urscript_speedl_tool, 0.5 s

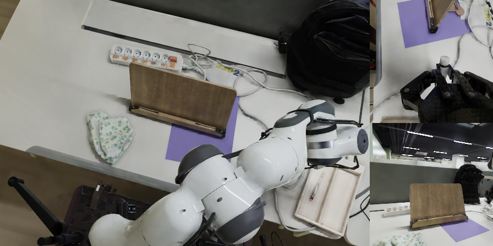R 333 1188 299, -46 86 22, 42 -1 91, 23. Camera 1322, 0 96 30, 100 0 0

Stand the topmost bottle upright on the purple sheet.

speedl(in_tool([0.127, -0.115, 0.155, 0.00, 0.74, 0.01]), a=5)
rq_move(254)
